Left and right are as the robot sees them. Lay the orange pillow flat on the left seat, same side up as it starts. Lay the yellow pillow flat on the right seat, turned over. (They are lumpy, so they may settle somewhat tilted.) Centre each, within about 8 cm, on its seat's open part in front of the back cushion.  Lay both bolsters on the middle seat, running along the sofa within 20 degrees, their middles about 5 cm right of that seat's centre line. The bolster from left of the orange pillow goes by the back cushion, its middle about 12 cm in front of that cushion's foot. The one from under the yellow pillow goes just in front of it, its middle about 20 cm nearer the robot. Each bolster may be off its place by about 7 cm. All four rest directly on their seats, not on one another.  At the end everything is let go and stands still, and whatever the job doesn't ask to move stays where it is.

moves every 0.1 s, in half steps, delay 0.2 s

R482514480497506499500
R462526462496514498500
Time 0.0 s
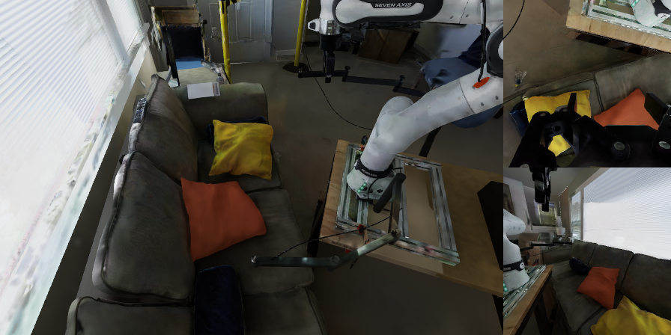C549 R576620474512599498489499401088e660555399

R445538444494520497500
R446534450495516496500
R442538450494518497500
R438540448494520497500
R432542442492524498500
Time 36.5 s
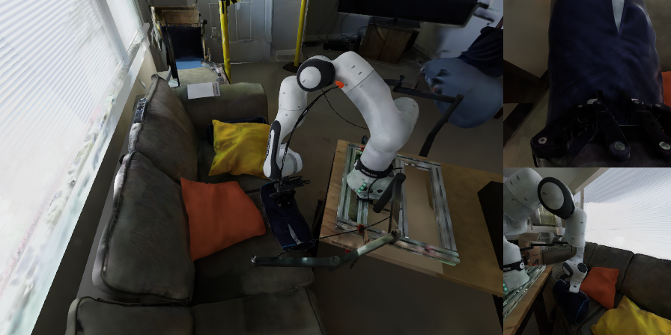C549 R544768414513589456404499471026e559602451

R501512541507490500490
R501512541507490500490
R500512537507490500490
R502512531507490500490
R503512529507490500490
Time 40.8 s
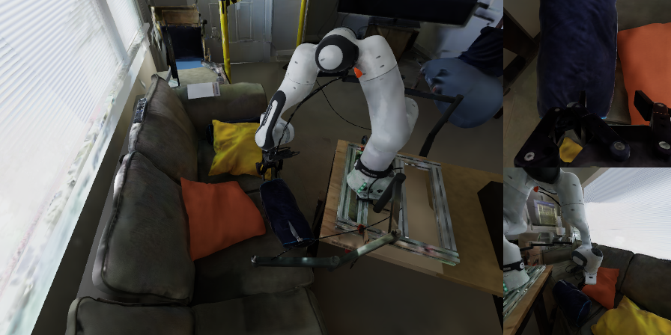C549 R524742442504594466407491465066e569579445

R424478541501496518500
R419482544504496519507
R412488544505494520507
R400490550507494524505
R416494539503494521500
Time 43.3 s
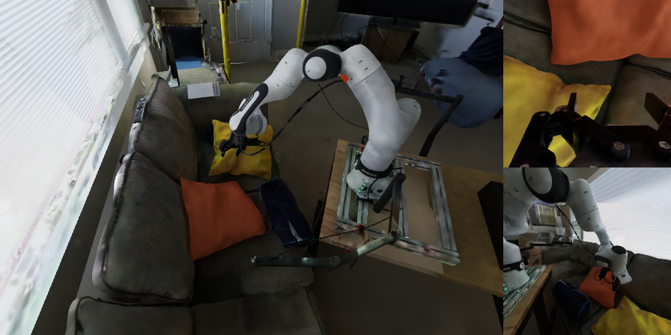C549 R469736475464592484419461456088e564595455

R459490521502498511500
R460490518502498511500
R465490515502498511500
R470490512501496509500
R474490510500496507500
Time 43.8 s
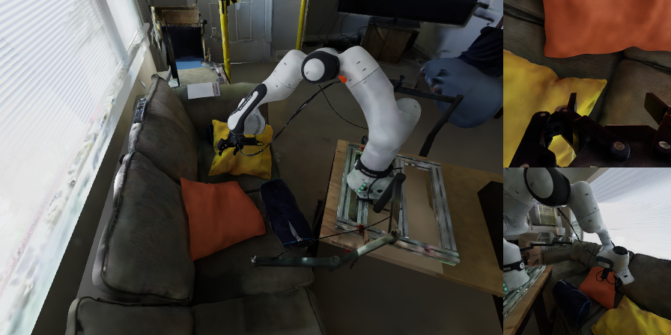C549 R465735477461591485421459455088e564597456

R476490511500498507500
R478490510500498507500
R480490509500498507500
R482490508499498505500
R487494505
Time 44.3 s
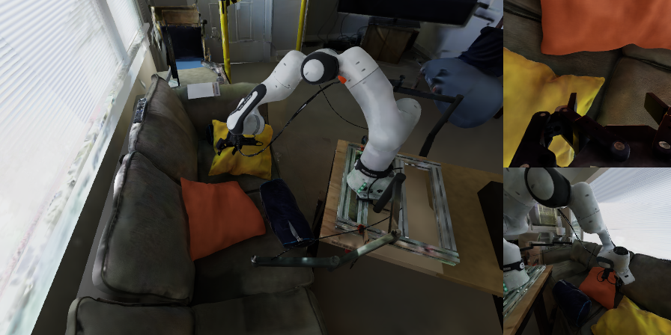C549 R463735478460590486422458454088e564598456

R494498501
R498500497
R501500495
R502500496
R502498496
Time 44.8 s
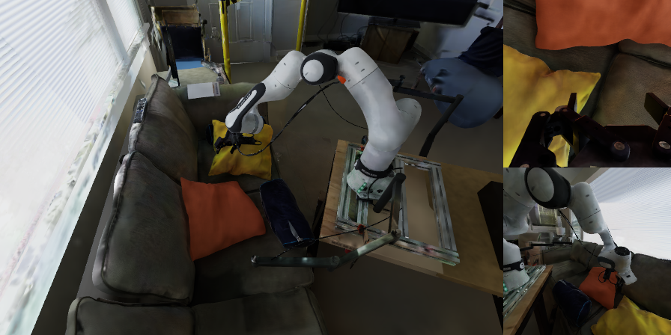C549 R461734479457589485423456454088e564599457

hold
hold
hold
hold
hold
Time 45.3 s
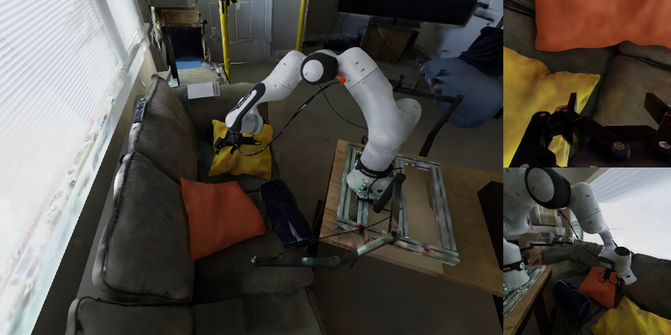C549 R461734479458589485423456454088e563600457

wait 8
R482518489502500503500
R463538480505498509500
R444558470509498511500
R442560476509500511500
R435572475512500514500
R427576477513500515500
R420580477513500518500
R432568486511500515500
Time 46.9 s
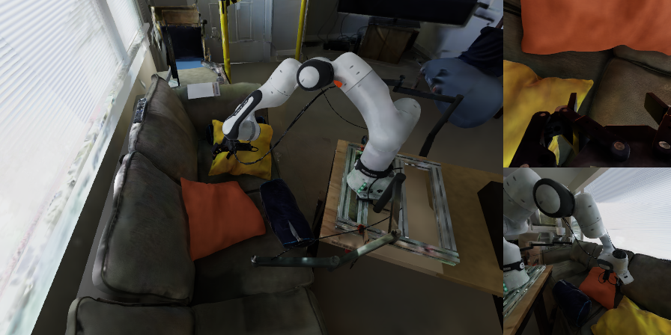C549 R455740473455588485426454452088e560607456

R432570486511500515500
R430574487513500515500
R423578482514500517500
R437566487512502514500
R443574484511502512500
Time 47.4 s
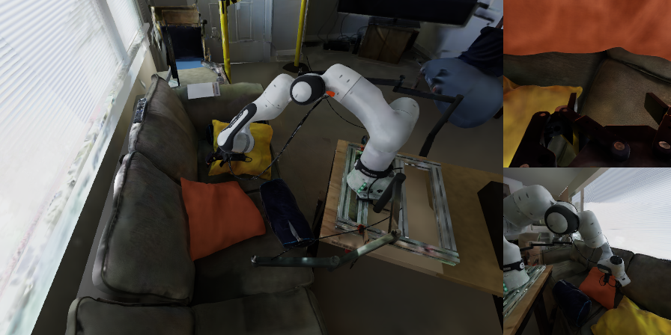C549 R445750468449585487430450449088e556621453

R445580485511502512500
R450576489512502509500
R453586486511502507500
R455594482510504506500
R464578489507504505500
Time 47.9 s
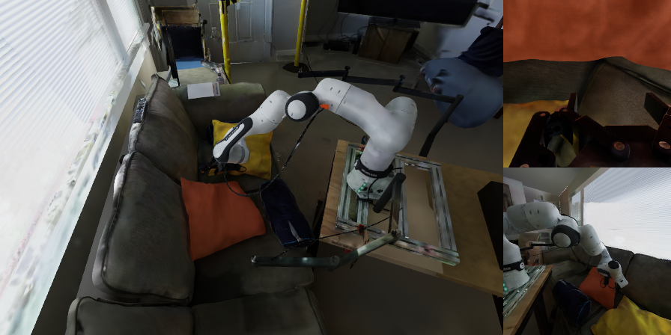C549 R437761462445583489432448447088e552636447

R471576482506502503500
R477572476
R490556471503500501500
R504540463500498500500
R509520444499492498500
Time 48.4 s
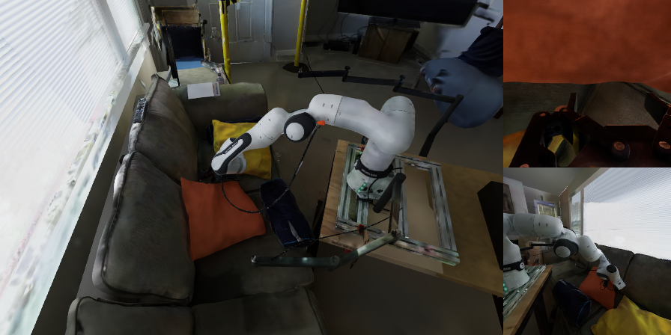C549 R432772457445583490433449446088e552650439

R514508423498486497500
R516506427498486497500
R522502414499482494500
R528498403498480492500
R530500411498480492500
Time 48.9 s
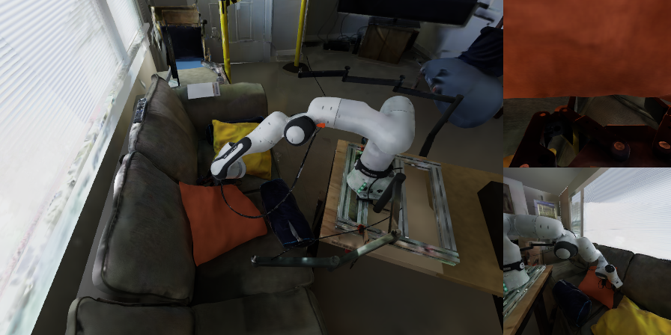C549 R431774449445582486435447445088e552653436

R541500403496480489500
R552502398495482487500e486442496
R553504412495484487500
R567506408491488484500
R579506409488492484500
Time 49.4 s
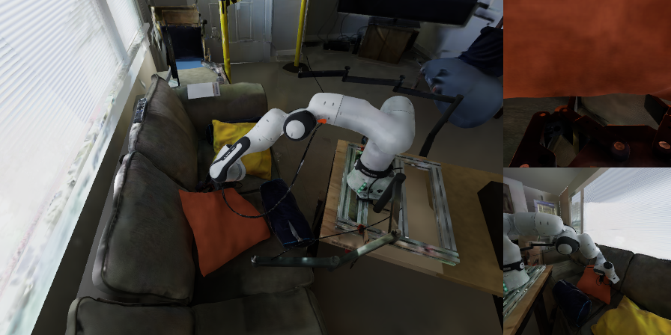C549 R433771435449583478440447440088e549646436

R577508421489494485500
R588506429489498485500
R597506433488504484500
R593508445489506485500
R597506444490508487500
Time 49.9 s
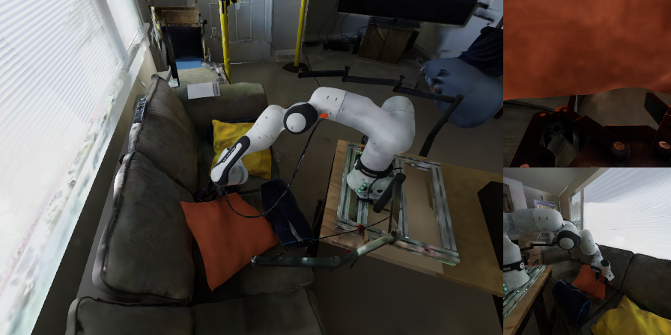C549 R440770422455584471439447441088e548638436

R601504442490510487500
R591502450491510489500
R591502446491510489500
R588504445491510489500
R587506446491510489500
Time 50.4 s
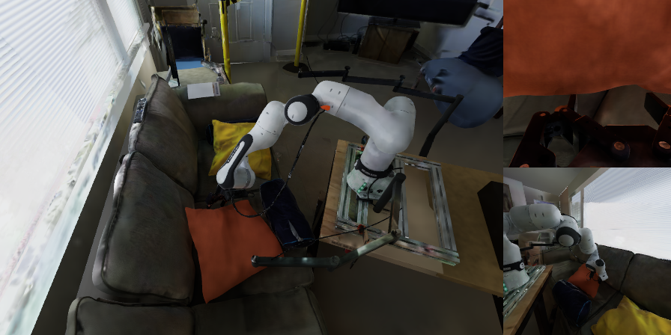C549 R453771413458585467432447449088e549633441

R570506457494508490500
R565508460495506491500
R558508464496506493500
R548502470497508495500
R536500475496508498500
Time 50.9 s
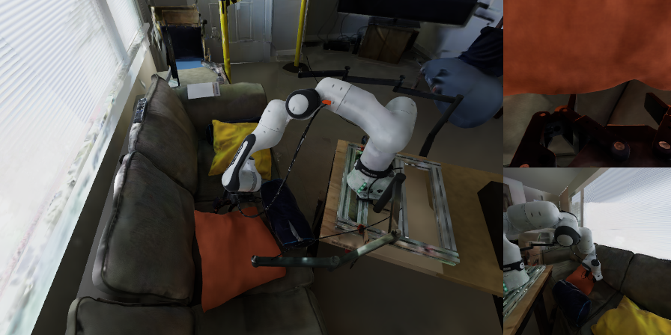C549 R463771405461585464428448455088e551631444

R530500480496508498500
R525502483499508498500
R525504483499508498500
R524506482499508498500
R524506482499508498500
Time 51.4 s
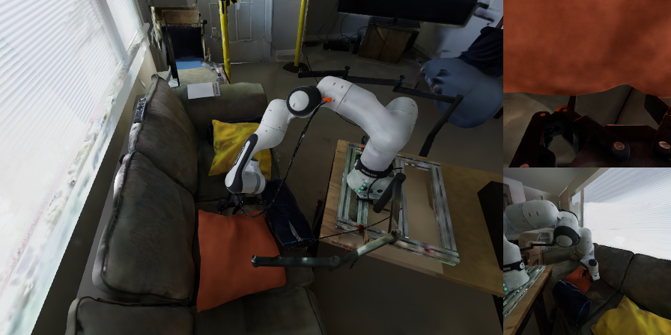C549 R468770401462585462425448458088e552630447

R518508487499506498500
R514508492
R510508494
R509506495
R509506495
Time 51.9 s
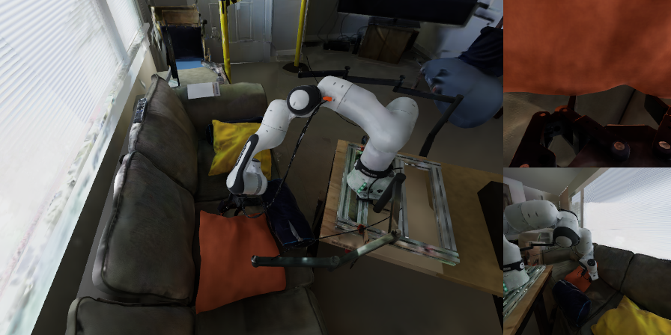C549 R470770400463585462424449460088e552631448

R507506496
R505506497
R503504498
hold
hold
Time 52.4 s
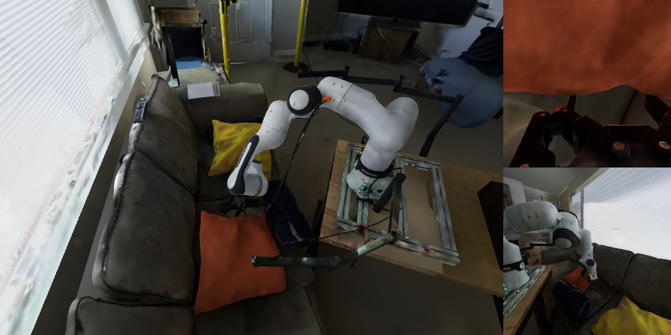C549 R471771399462585463423449461088e552632448

hold
hold
R487472537
R477446576499500498500
R467422583490504490500
R463404576478510478500
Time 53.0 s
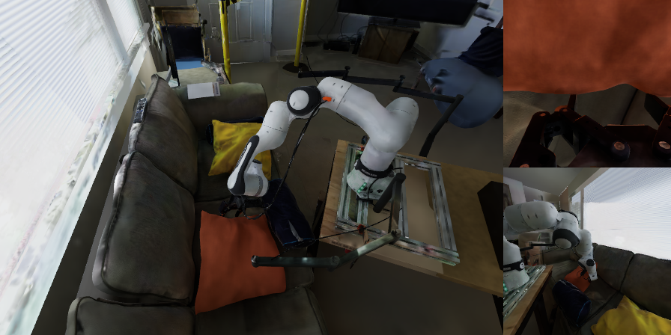C549 R471771400462585463423449462088e552631448

R465402548470514469500
R466406517470518464500
R468416493469518462500
R470424480470518460500
R469430478467518459500
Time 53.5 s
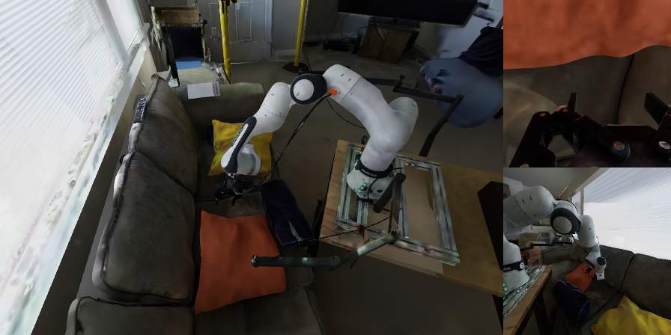C549 R465758410469582451415454475088e553617448

R469432486467520459500
R468432488467520459500
R467432491468520461500
R468432488468518461500
R467432487467518459500
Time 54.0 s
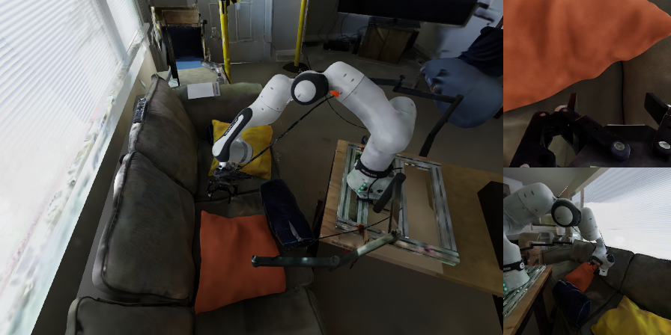C549 R462747406480575437405470493088e552611444

R474450492478512469500
R479472496489506481500
R486490499496502489500
R490498499498500492500
R492500498500500493500
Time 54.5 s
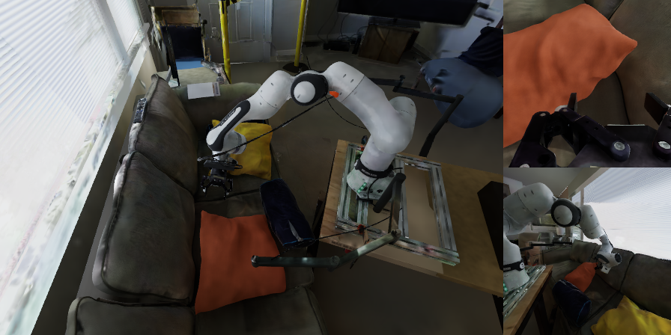C549 R458737404487566426401488507088e552612444

R491498501500500493500
R491496501
R493496500
R496498500
hold
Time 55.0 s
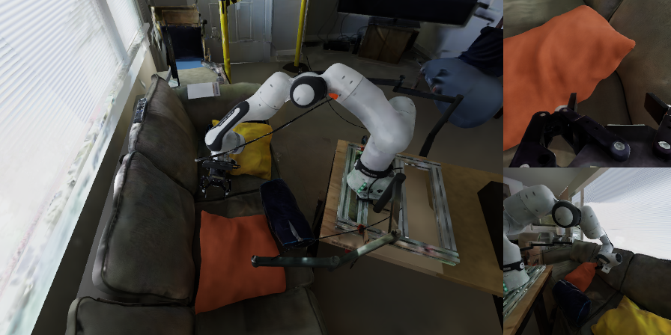C549 R457737404489566425401491507088e551613443

R504502502
R504502502
hold
hold
hold
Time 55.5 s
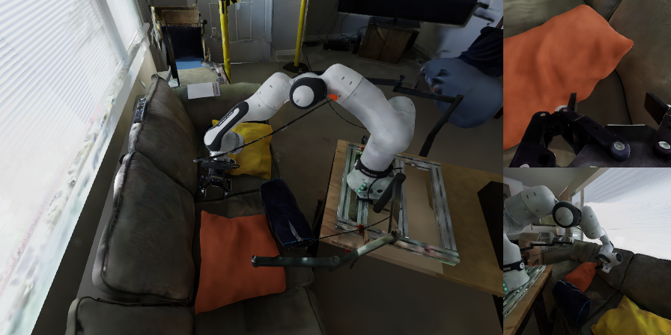C549 R456737404489566426401492507088e551613442

hold
R501498495489506493500
R499498487477512483500
R496498484465518476500
R488500484459524473500
R483500482456526472500
R479500480456528472500
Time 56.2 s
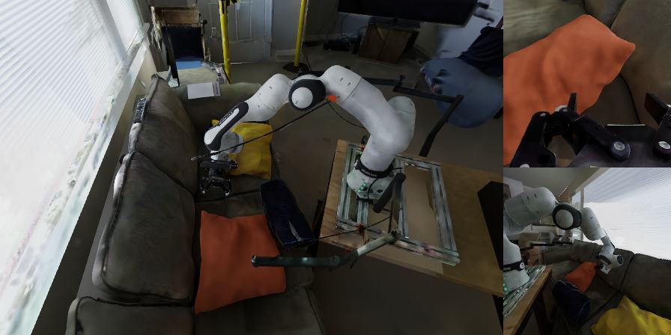C549 R458737402492560420401502511088e551617443

R478498478456528472500
R478496478455528470500
R476496479455528470500
R475496480455528470500
R476496482455528470500
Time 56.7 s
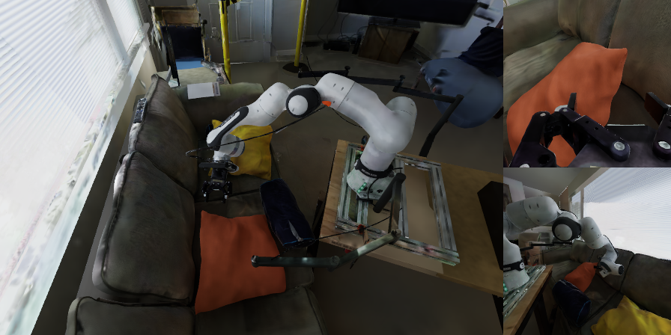C549 R458737398490540409406526522088e552628447

R476494482455528470500
R477494483455528470500
R477494483455528470500
R472494468456526472500
R468494456460526475500
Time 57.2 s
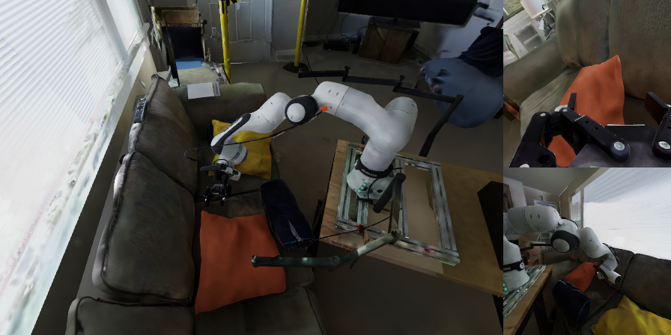C549 R457737393482519403417550525088e553640449

R470494460468520481500e497538474
R469496462475516484500e492528470
R471498466483512487500
R474500467489508488500
R477500472491506492500
